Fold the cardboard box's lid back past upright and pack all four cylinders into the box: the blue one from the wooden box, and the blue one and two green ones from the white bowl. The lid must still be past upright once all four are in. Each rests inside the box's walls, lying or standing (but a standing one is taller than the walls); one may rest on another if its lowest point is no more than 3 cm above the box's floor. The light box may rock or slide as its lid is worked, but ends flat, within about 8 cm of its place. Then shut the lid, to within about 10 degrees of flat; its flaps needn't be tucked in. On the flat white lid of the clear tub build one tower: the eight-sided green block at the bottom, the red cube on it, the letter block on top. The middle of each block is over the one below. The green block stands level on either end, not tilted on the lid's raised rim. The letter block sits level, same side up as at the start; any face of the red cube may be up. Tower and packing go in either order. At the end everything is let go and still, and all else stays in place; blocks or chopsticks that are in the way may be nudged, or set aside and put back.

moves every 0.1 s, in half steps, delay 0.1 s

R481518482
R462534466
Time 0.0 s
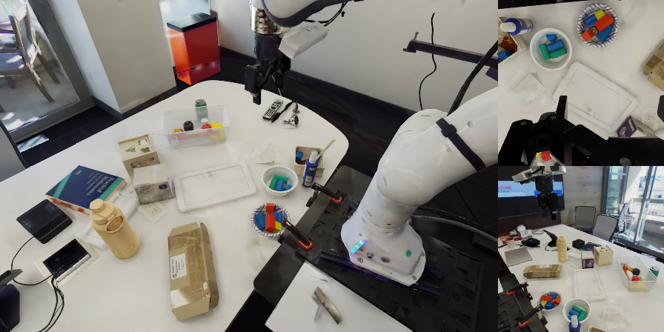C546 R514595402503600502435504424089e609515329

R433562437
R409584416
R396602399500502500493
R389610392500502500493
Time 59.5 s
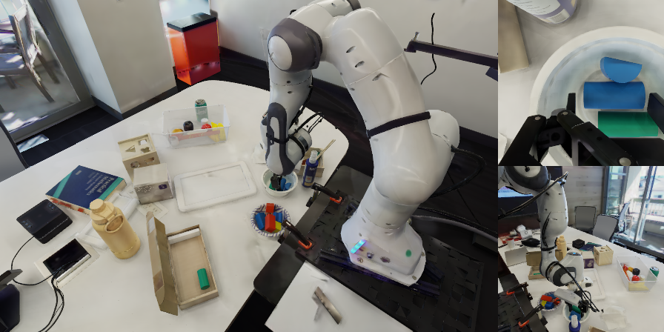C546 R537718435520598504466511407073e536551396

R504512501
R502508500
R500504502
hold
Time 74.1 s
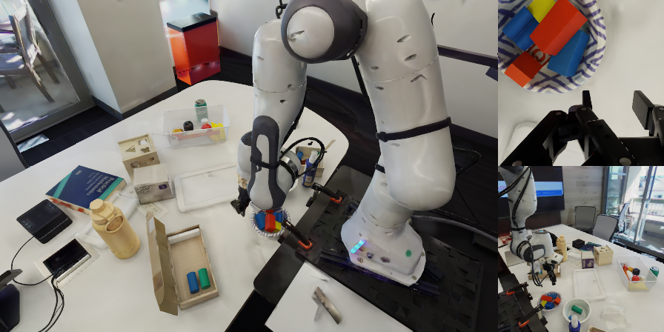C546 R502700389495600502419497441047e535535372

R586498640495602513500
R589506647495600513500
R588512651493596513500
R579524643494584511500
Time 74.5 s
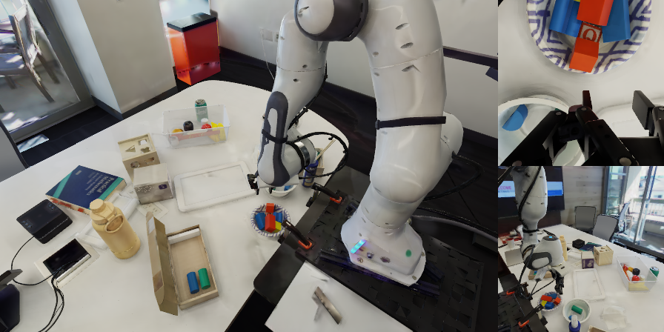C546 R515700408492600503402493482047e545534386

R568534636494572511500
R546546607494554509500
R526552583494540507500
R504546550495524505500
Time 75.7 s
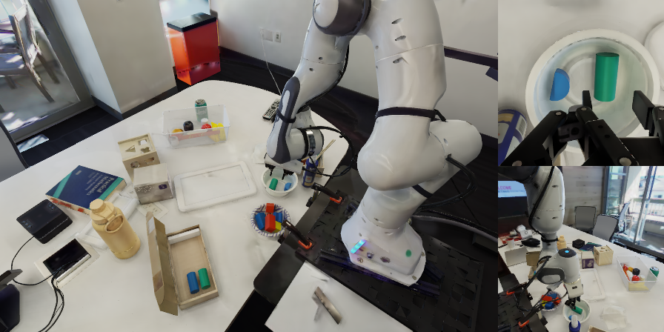C546 R530706434488599504406487531047e561541405

hold
hold
hold
R502496498
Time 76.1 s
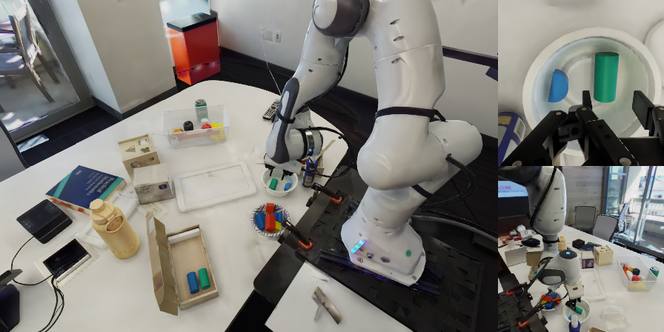C546 R530707434487599504406487532047e561543406

R502496498
R502496498
R502496498
R502496498
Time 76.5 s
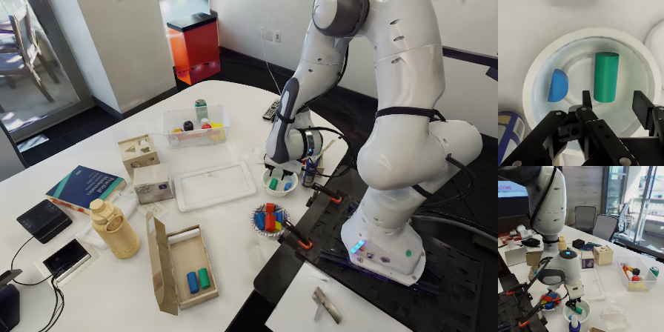C546 R530707434487599504406487531047e561543406

R502496498
R502496498
R498514502500502500492
R493530505500504500492
R491546506500504500494
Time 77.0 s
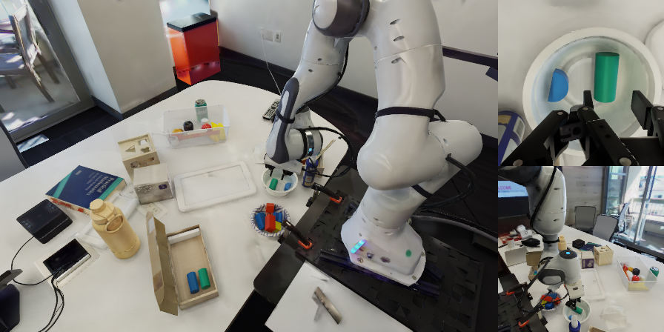C546 R530707434487599504406487531041e561543406

R486558509
R485562511
R485558511
R487554512
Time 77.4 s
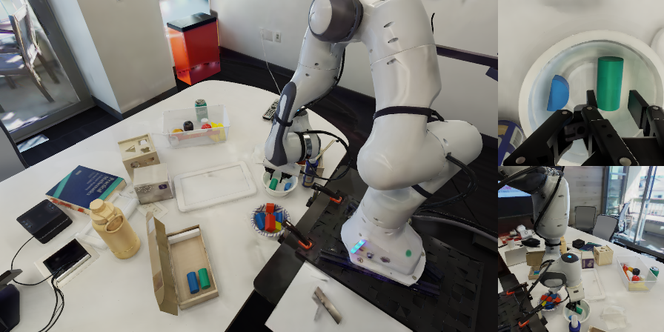C546 R530711434488599502406488532038e560546409

R487550512
R490546510
R493542507
R494534507506500499500
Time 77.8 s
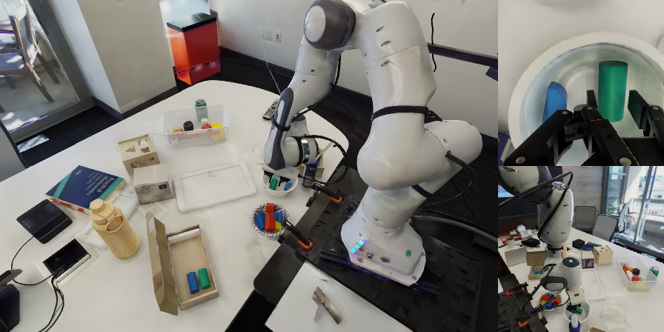C546 R529717434487599501406487533038e559552412

R496524507506498499500
R496518507506498499500
R496514509506498499500
R496512509506500499500
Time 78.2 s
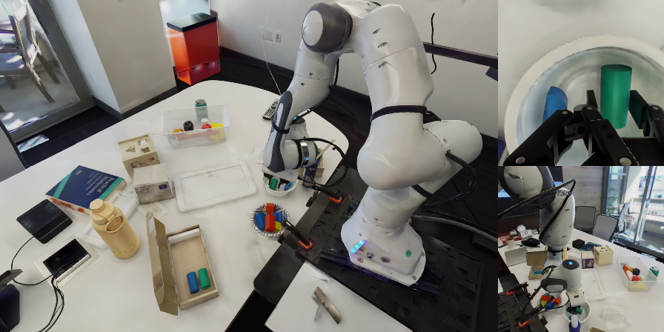C546 R529720434487599501406487533038e558555413

R496512509506500499500
R499512506
R499510504
R500506502
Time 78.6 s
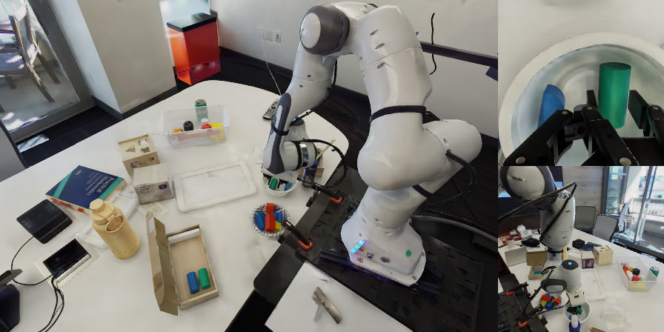C546 R528721435487599504406487531038e557556413

hold
hold
hold
hold
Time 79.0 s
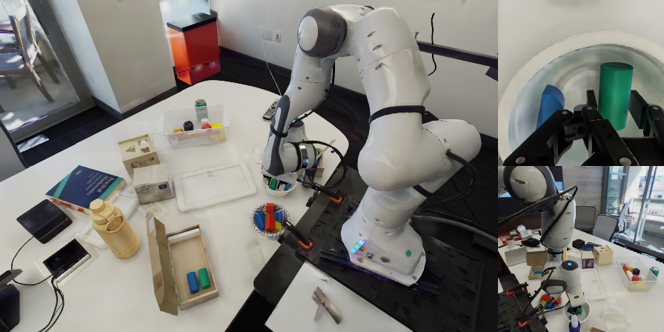C546 R528722435487599504406487531038e556557413

hold
hold
hold
hold
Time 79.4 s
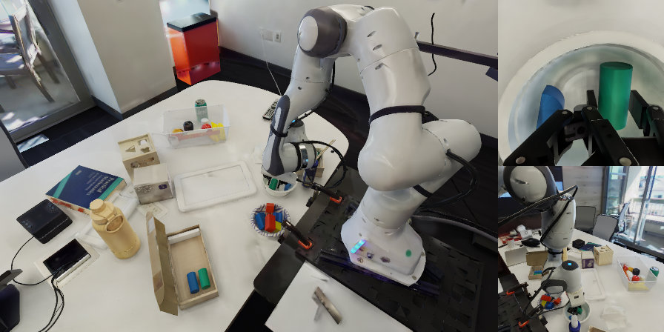C546 R528722435487599504406487532038e556557413

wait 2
R500496498498500500462
R500496498498500500462
R500496498498500500464
R500496498498500500471
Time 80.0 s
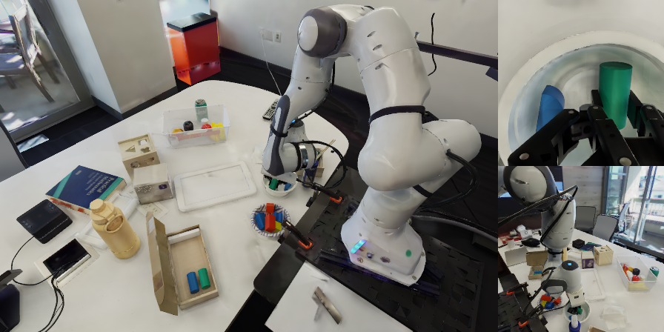C546 R528722435487599504406487532029e556557413

R500496498498500500471
R500496498498500500471
hold
hold
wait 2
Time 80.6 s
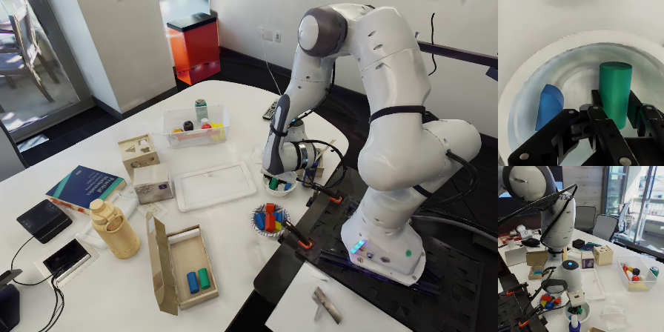C546 R528721435488599504406487532029e556556413

R507490497
R509482498
R513468495
R515458495
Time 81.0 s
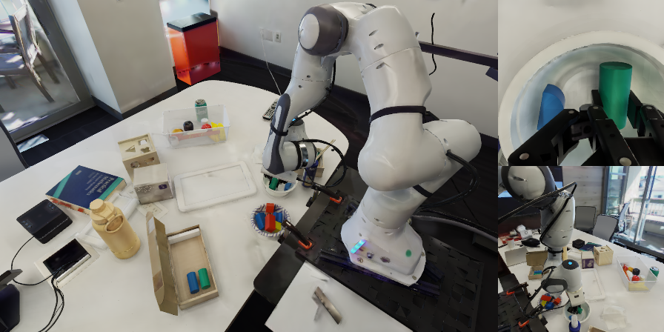C546 R528720435488599504406487532029e557555412

R515442495
R513430495
R509424496
R505424495
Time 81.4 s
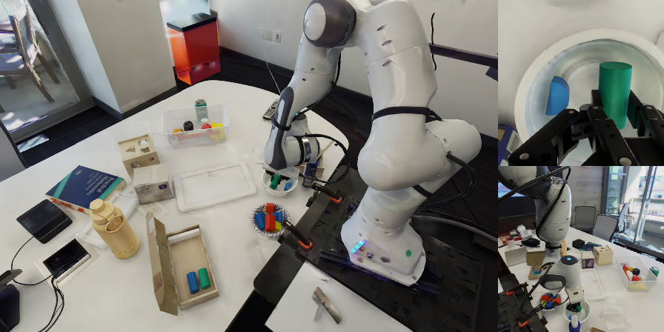C546 R530713435488599504406488532029e558549409

R503444496
R501464496
R501484496
R500496498
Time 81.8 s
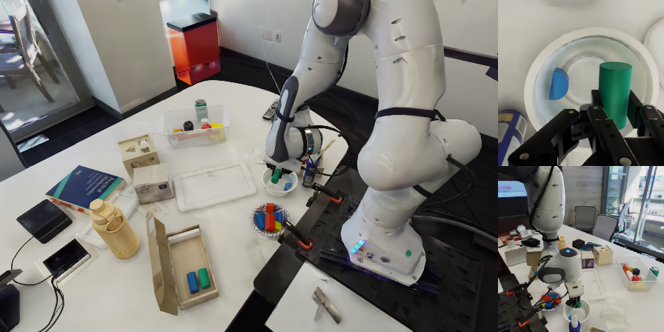C546 R530706434488599504406488532029e560541404

hold
hold
hold
hold
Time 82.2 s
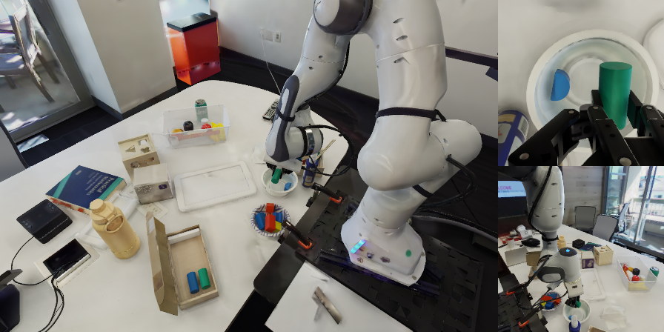C546 R530705434488599503406488532029e561540404

hold
hold
hold
hold
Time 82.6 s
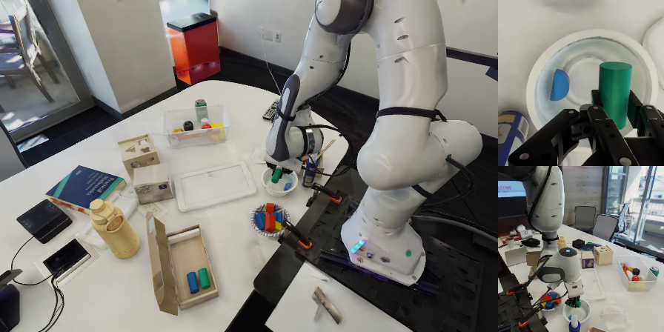C546 R530705434488599503407487533029e562540404

R499488475502488498490
R498476449504480499490
R489462402505462497490
R482448368509448496490
R463442341511428494490
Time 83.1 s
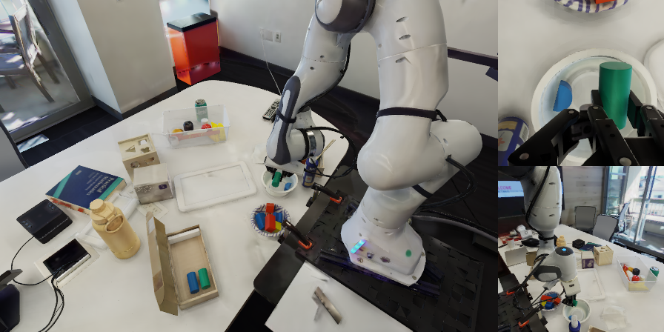C546 R530704426488599502404488523029e560539402

R449440328514416493490
R432448333514406493490
R424456344514400493490
R411468366513398495490
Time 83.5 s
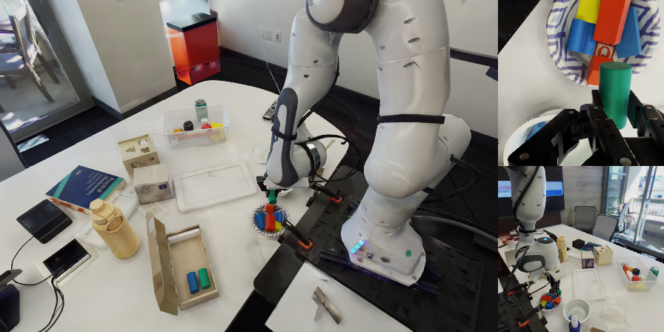C546 R522699404490600500401490488029e551533390

R404478382513398495490
R394490399511398494490
R386500409510398492490
R369508422509396494490
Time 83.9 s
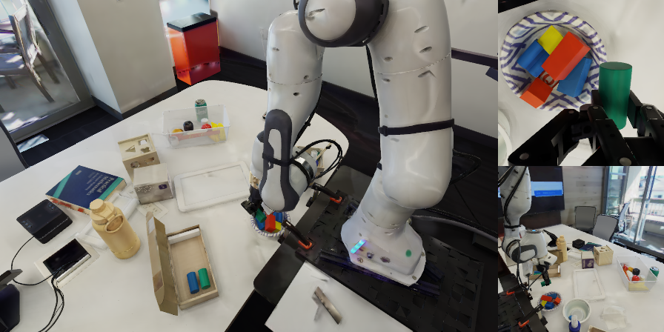C546 R507696379493600500425495435029e539530370

R359516430507396493490
R347530440507396493490
R339542451507396493490
R328556463506398493490
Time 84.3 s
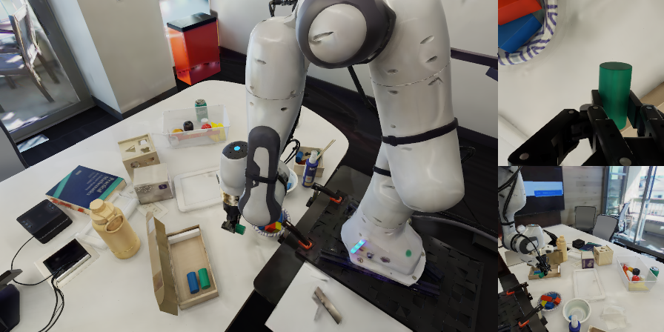C546 R487696366495600499467498405029e533532358

R320566470506402493490
R324572481505416495490
R332574484505428495490
R363572490503446496490
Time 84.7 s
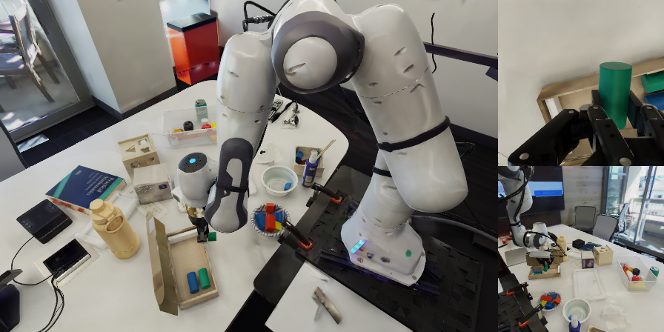C546 R463701360498600499513499401029e524541357

R388566498503458496490
R428552504502474498490
R456538507502484498490
R476526507502490498490
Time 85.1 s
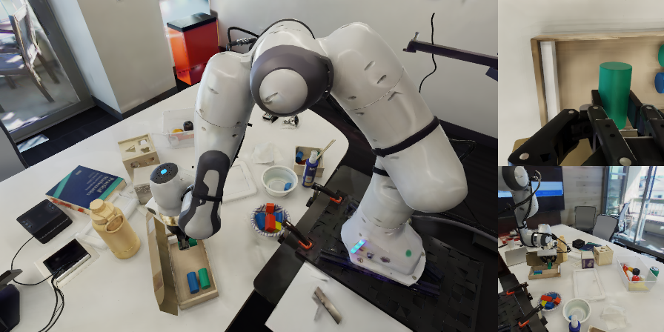C546 R448707358499600499532500405029e517551358

R487516505502494498490
R491512504
R493510503
R494510501
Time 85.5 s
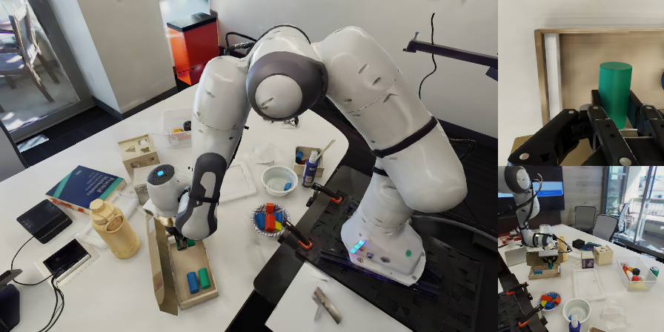C546 R447709359500600499533500406029e516553358

R496508501
R498506500
hold
hold
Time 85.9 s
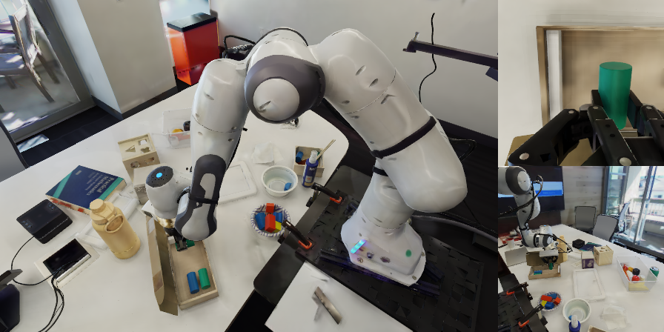C546 R446710359500600500535500407029e515554358

hold
hold
hold
R500522500
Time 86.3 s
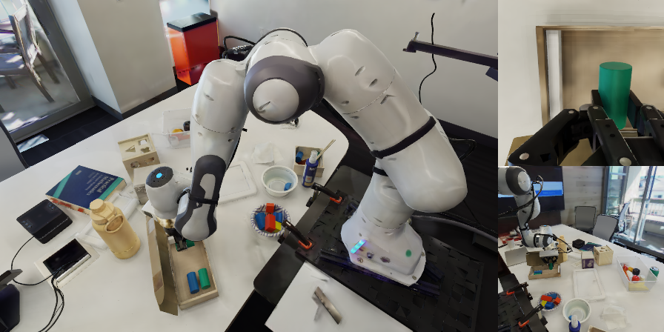C546 R446710359500600500535500406029e515555358

R498546500500502500490
R496560499
R494568501
R491564502
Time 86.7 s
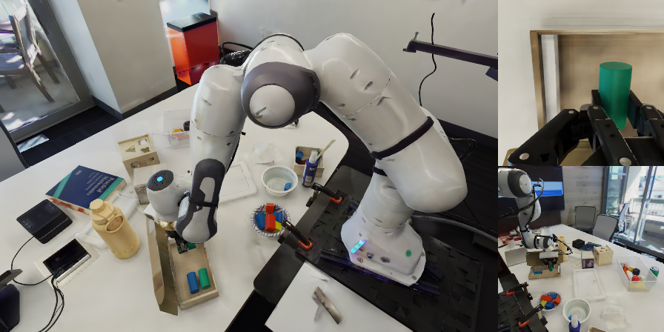C546 R447715359502600500534499406029e513558359

R491556502
R489538504
R489524506
R489510506
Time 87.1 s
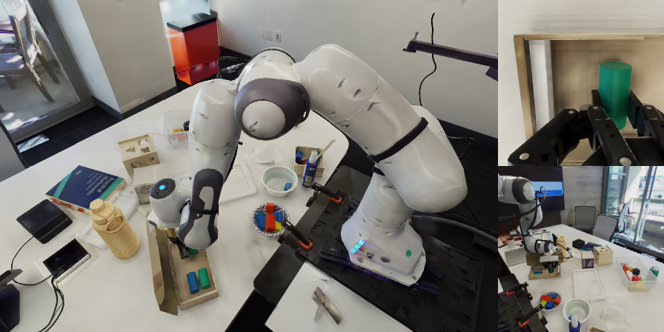C546 R447722358502600499534498406029e511564359

R489504506
R491504506
R493504507
R495504505
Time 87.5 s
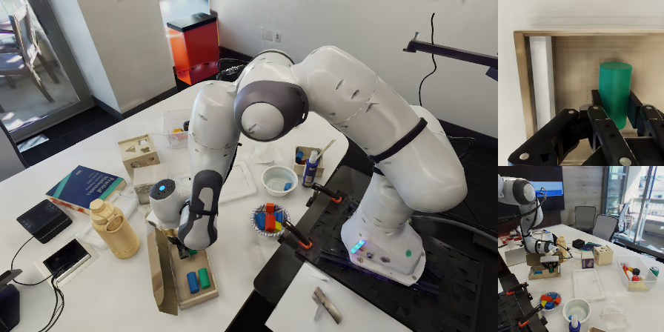C546 R446723358501600499534499406029e511564359

R497504504
hold
hold
hold
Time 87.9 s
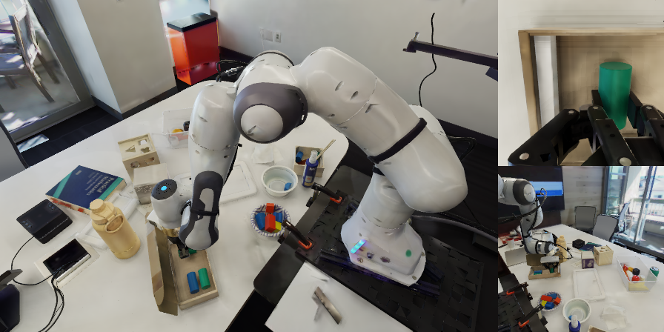C546 R446723359500600500534500406029e510565359

hold
hold
hold
hold
R500500498500502500514
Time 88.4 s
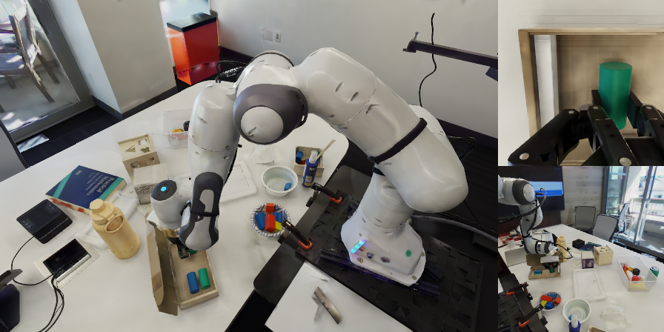C546 R446723359500600500534500406029e510565358

R500500498500502500509
R502500498500502500509
hold
R504500503
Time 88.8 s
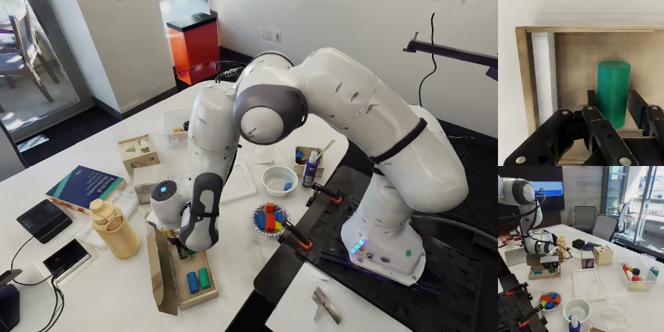C546 R445723359500600500534501406037e510565358

R504500503
hold
hold
hold
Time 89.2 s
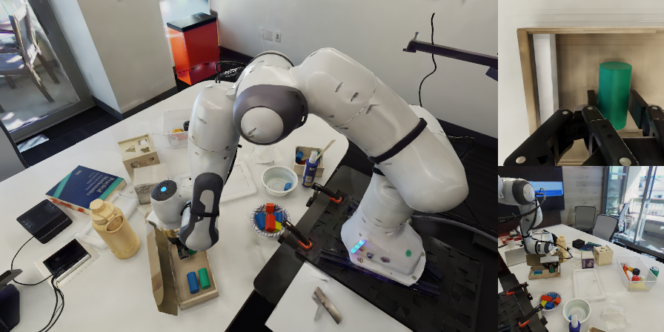C546 R446723359500600501533501406037e510565358

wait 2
R506480499
R509460498
R511434498
R511408498
R534402511
R561406523
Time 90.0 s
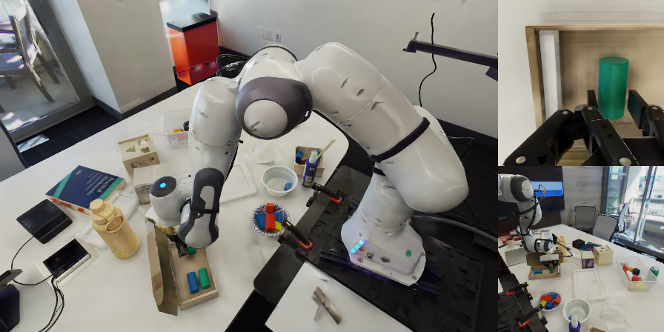C546 R445718359498600501533501406037e512561358

R605424554
R636438583497498493500
R655450609498498498490
R661456623498498500490
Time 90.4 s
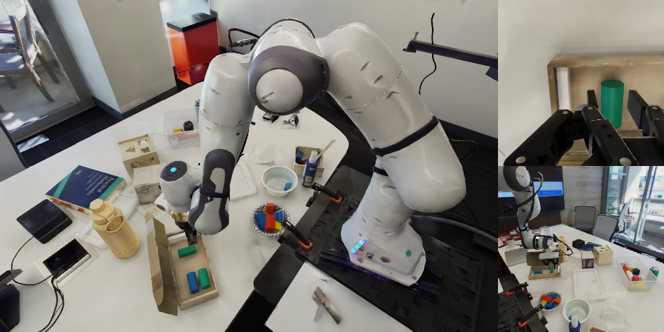C546 R456709366500600501531501405036e518550361

R660458628498510500492
R654460625498520500500
R646460624498534502490
R640462622500544502490
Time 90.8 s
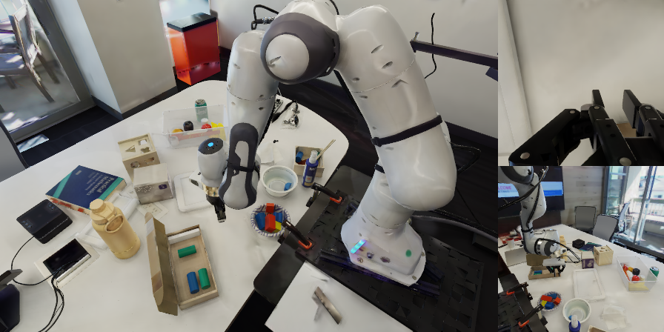C546 R479707387501600501521501402026e527543372

R636466624500554502493
R634468625500564502500
R630470624497574504490
R628472624497580504490
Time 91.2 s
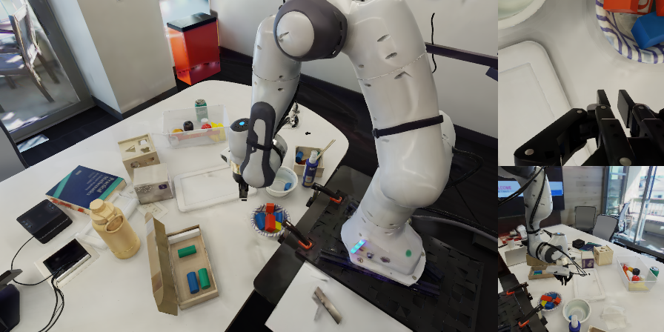C546 R500705408502600501492501400016e536539383

R625474626499584504492
R623476625499588504500
R622476623499588504493
R622478623499588504493
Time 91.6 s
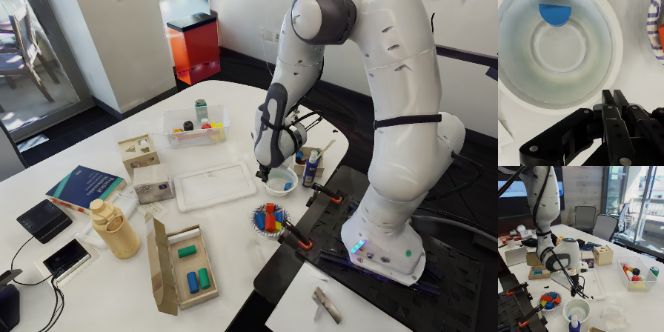C546 R521703428501600501450501413006e547538393

R624480623499586504495
R623482625498584502500
R626482624496580501500
R628484622495578503500
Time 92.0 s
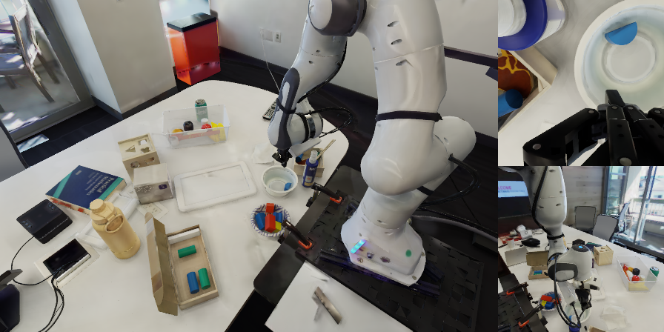C546 R541701447501600502417502444000e559538400

R631488619495570503500
R636492615495564503500
R630498602493550503500
R622504590493538503500
